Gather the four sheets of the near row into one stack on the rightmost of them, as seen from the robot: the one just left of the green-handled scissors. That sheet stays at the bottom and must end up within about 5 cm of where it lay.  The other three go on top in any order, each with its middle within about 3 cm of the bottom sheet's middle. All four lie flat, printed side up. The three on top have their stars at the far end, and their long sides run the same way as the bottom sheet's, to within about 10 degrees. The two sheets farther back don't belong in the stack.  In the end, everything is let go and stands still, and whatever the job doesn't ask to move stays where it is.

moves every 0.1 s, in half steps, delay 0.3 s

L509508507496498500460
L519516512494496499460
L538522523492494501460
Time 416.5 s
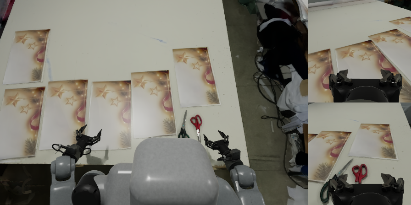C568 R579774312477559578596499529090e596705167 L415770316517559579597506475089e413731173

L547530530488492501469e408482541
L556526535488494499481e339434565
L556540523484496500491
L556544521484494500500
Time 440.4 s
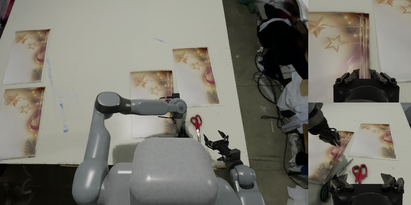C568 R579774312477559578596499529090e596705167 L529798369498588547599497511028e440705324

L376498628521496496500e419490488
L347496633522498501500e407488483
L319494631522498503500e398486474
L294492622520500502500e389484464
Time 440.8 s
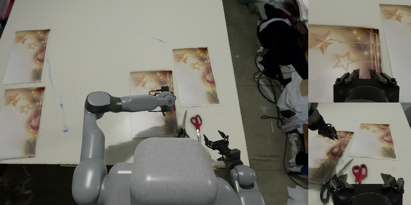C568 R579774312477559578596499529090e596705167 L515798387501584555599492511028e430704323

L267490607519500506500e385480454
L244488584517502510500e384478442
L232490552513504512500e386476430
L215494522507502511500e387476418
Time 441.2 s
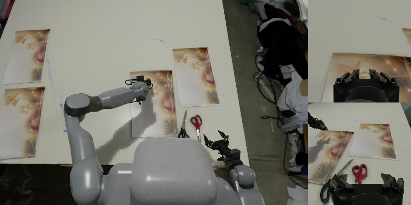C568 R579774312477559578596499529090e596705167 L471797416501573569599491508028e405701315

L212498485503502512500e394476409
L212502451498502514500e403476400
L220508414490500513500e414476395
L232512381487498510500e425478390
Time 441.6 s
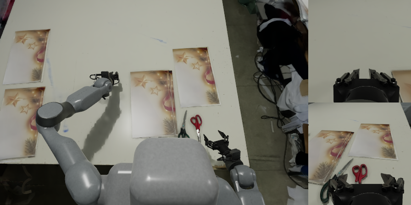C568 R579774312477559578596499529090e596705167 L416795421499568573600498503028e383696299

L252514355483498506500e435478385
L273520331479496504500e447482387
L298516320480494502500e459484390
L327516314480492500500e468484395
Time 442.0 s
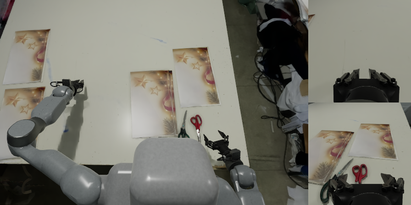C568 R579774312477559578596499529090e596705167 L362798397495575566600505502028e366692277

L355516315480490498500e478486403
L386514327480490496500e484490413
L412510346485492494500e491492426
L437508375489494495500e495494443
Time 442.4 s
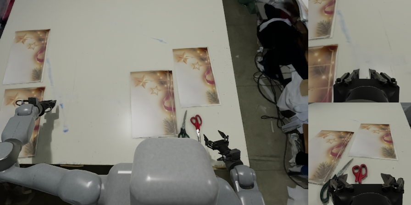C568 R579774312477559578596499529090e596705167 L326801359493584554600505506028e359689256

L457506406490494497500e497494459
L478502447494496497500e499496478
L494500481e499498494
L498502496
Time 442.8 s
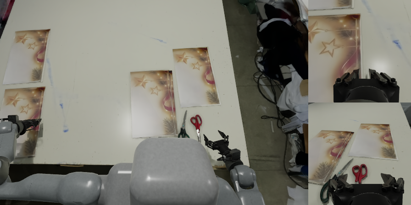C568 R579774312477559578596499529090e596705167 L311802333494589545599502511028e357687243

hold
hold
hold
hold
